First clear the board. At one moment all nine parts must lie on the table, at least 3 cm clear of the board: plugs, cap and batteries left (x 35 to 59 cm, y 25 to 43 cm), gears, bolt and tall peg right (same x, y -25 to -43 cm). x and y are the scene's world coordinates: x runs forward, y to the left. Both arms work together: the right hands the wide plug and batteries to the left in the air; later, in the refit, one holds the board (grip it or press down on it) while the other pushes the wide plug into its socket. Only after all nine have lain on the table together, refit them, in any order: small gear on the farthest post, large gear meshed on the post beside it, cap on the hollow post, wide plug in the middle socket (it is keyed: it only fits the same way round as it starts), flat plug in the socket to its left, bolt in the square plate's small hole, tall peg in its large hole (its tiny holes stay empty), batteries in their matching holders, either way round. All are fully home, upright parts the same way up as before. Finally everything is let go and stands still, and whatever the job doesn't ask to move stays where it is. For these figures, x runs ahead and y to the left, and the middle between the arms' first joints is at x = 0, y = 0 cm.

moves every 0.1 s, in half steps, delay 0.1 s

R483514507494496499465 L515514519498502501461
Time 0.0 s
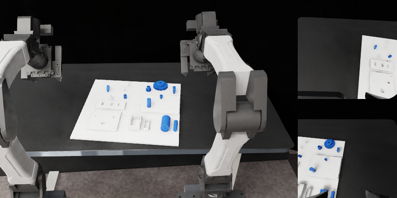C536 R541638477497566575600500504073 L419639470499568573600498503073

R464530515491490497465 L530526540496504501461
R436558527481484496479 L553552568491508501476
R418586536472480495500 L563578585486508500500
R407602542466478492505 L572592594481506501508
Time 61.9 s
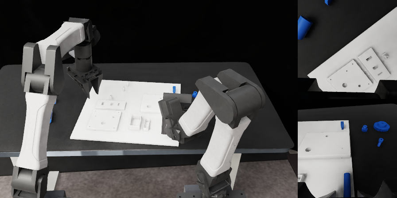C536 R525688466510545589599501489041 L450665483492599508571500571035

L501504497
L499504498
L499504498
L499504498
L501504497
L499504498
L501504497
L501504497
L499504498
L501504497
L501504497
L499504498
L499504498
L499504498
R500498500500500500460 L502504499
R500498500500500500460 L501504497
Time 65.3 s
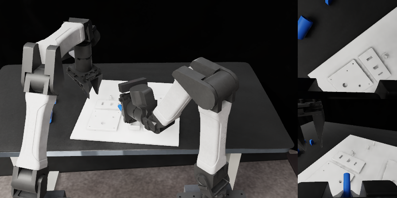C536 R475675474449530581585504552011 L450665483492599508571500571035

R383494510507458495490
R405502517505470497490
R434508516501482497490
R451512514501490497490
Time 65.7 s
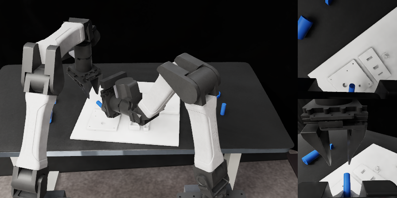C536 R458674478435527571574501568011 L450665483492599508571500571035

R469510504499492498490
R479508497499494498490
R483506492499494498490
R483506492
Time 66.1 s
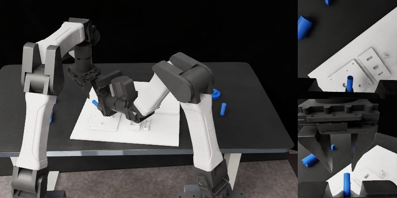C536 R455675480433528569572501569011 L450665483492599508571500571035

R485506493
R485506493
R487506492
R490504492
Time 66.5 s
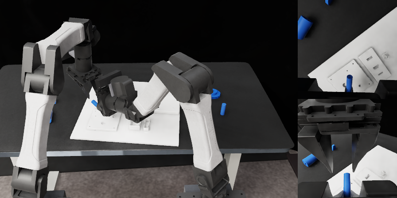C536 R455675480433528569572501570011 L450665483492599508571500571035

R494502495
hold
hold
hold
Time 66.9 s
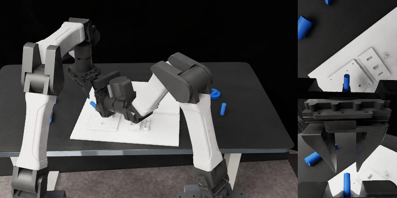C536 R453675479432528568571501571011 L450665483492599508571500571035

L503514501
L503530501
L503538501
L505534504
L502526506
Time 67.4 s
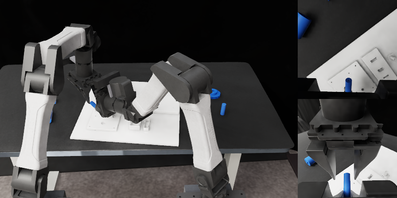C536 R453675479432528568571501571011 L450671482491599505571503571035

L500520507
L498514508
L498512508
L501502509507500500500
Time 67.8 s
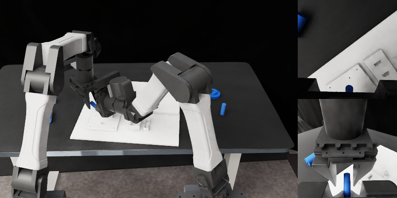C536 R453675479432528568571501571011 L450676481491599505571503570035

L501496509
L501490509506500501500
L500488510507498500500
L501488512507498500500
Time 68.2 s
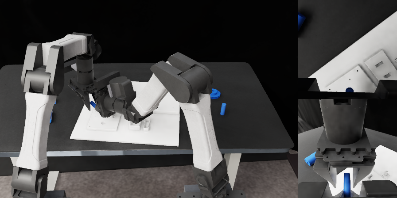C536 R453675479432528568571501571011 L450678481491599504571504570035

L500488510507498500500
L500488510507498500500
L498488508
L499488506
L498490504
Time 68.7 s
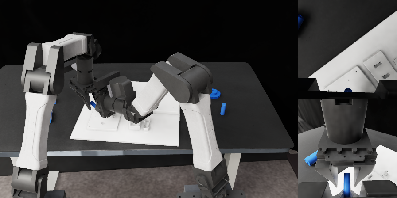C536 R453675479432528568571501571011 L450678482491599505571503570035

L499490503
L499490503
L500494500
hold
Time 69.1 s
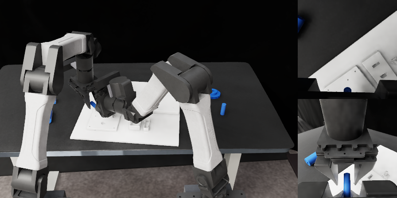C536 R453675479432528568571501571011 L450676483491599508571501570035

hold
hold
L500502500497500499466
L500502500498500501466
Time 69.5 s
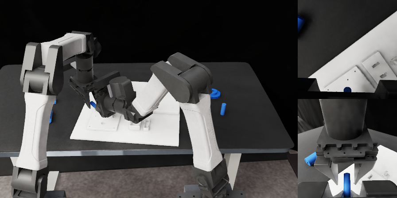C536 R453675479432528568571501571011 L450676483491599508571501571027

L500502500500500500481
L500500500499500498490
L500502500499500498490
L502502499500502500490
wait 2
R500500500500500500520
R499500498500500500520
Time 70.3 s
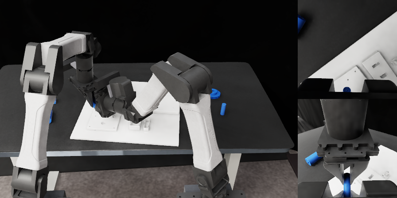C536 R453675479432528567571501571012 L450676483490599508570501571011

R499500498500500500518
hold
hold
hold
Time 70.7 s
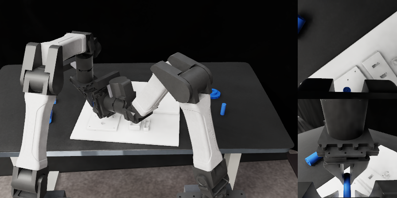C536 R453675479432528567570501571031 L450676483491599508570501571011

R521482481504500502500
R543464463505502504500
R568474465502508503500 L479498505
R579476480502514503500 L461498510
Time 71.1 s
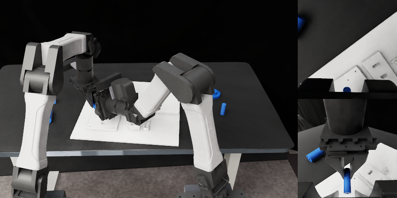C536 R456675476432529567570501571031 L450676482490599508571501571011

R594490513501524502500 L432498510499508498490
R613504541497534499500 L403498511496514498490
R630502566497542499500 L372500505494528495490
R635494573498546501500 L356500499491540494490
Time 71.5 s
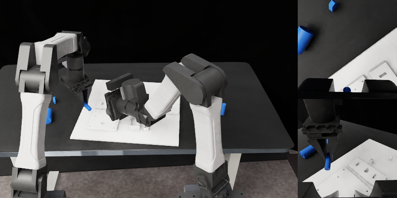C536 R468676478439531573577500564031 L439676484491599507573502569011

R638492575498548501500 L347502493490550492490
R644494576497550502500 L346502494489556491490
R650492577497554502500 L353506501489558491490
R647488581499554503500 L360516504489558491490
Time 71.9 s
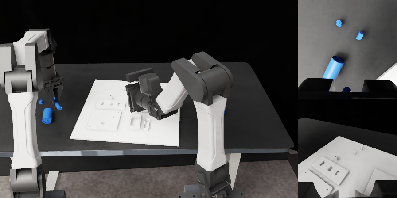C536 R489677491459534585590500544031 L412674483494600504584502555011

R638480585501552504500 L387544502490550492490
R631480585502550503500 L410564503492542491490
R618490574499546503500 L446576503490532492490
R609500564498540501500 L470580509493522493490
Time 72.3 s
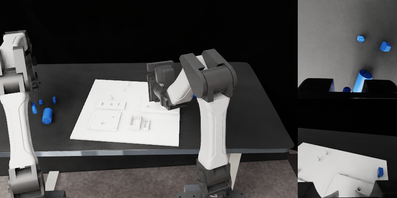C536 R510675504482534592598499520031 L394679482498600500593502536011

R591506552499534503500 L487566509493512493490
R578508543499530503500 L497556502491506494490
R559512530499522503500 L499552498491502494490
R546510522501518504500 L497550499491502494490
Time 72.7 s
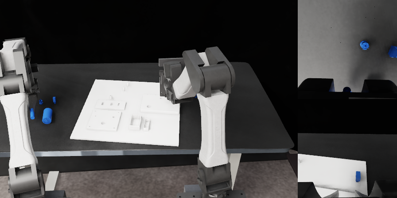C536 R522677512496536593600499505031 L391685483499600499596501530011

R533506513502514503500 L498542497491500494490
R527498511502510503500 L499538496491500494490
R521490510505508504500 L499532496492500496490
R520486511505508504500 L498528497494500495490
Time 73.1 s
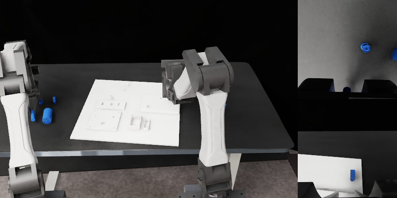C536 R524680513499537593600499501031 L391688483500600497596501529011

R520488508505508504500 L498528497494498495490
R520488508505508504500 L499528498495498496490
R517490508504506502500 L499524498495498496490
R511494505 L498512501
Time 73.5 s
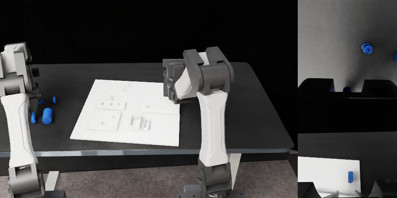C536 R526679514501536593600500499031 L391690483501600495596501529011

R502494503 L498502504
R501496502 L496496505
L498496504
hold
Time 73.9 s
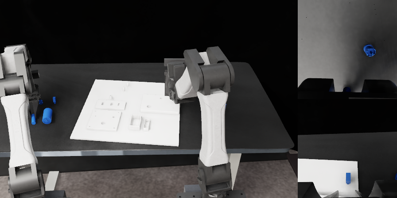C536 R527679514502535593600500498031 L391691483502600495596500529011

hold
hold
L503500501500502500514
L506500501500502500514
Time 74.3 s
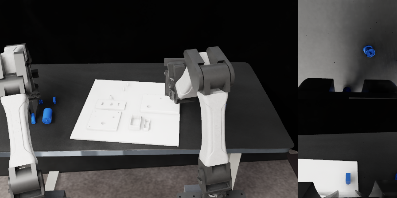C536 R527679514502535594600500498031 L391691483502600495596500529011

L506500501500502500513
L506500501
L506500501
L506500501
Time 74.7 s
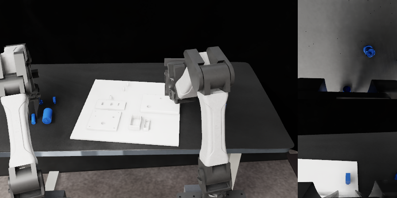C536 R527679514502535594600500498031 L391691483502600495596500529024

L505452507512500504500
L505402514523496509500
L524380507527488511500
L545364506530478511500
L593388497523468509500
L632428492513462505500
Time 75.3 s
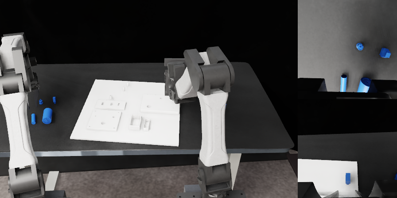C536 R527679514502535594600500498031 L394677485498600507594499534024

L655460489507458503500
L656470490505454504500
R499506516501500502505 L642464488506452505508
R501514533501502502505 L629456487510454508508
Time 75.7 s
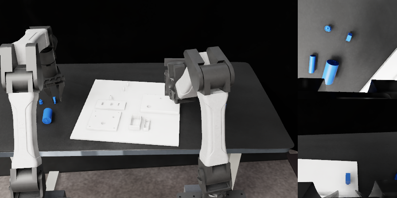C536 R527679514502535594600500498031 L419673485497600508589499546026

R503524547 L612452479507460507500
R506536547 L600452473507464507500
R504540534 L584452481509466506500
R501538523 L578446493515466507500
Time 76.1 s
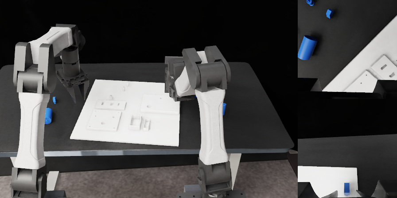C536 R528680521504533594600500496035 L440670482493600506581502558032

R496538512496500501500 L562444501516470506500
R495538506 L551450504516474506500
R494530502 L527464504512480504500
R496522501 L508474502509486503500
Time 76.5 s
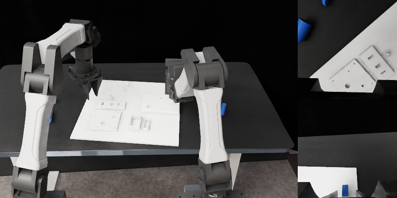C536 R529684524505534594600500495035 L451665482490599509574501567032

R496516501 L498480501508490504500
R496514501 L497482499505494504500
R496514501 L496480498505494504500
R496514501 L499482498507496503500
